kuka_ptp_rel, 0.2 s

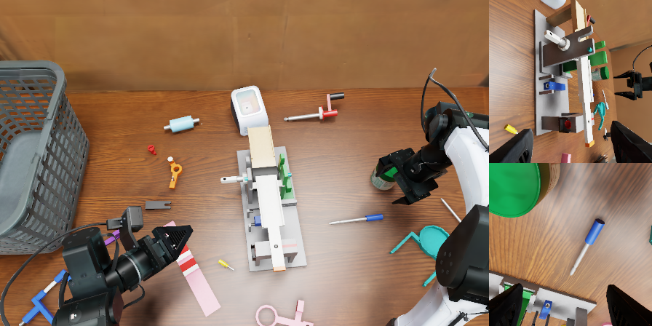R joints -15 110 92 -77 -15 49, 348 -302 135, 1 25 -97, -91 -39 -11, 68. L joints 16 38 30 -37 51 -31, 219 170 203, 62 -64 -45, 4 -54 84, 60. Camera 20 36 866, 48 0 -88, -2 -100 -1

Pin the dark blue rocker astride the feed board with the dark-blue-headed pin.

R: PTP_REL {A1 -2.87, A2 1.93, A3 -1.54, A4 0.68, A5 -1.52, A6 0.97}
R: GRIP(69.2)
L: GRIP(59.3)
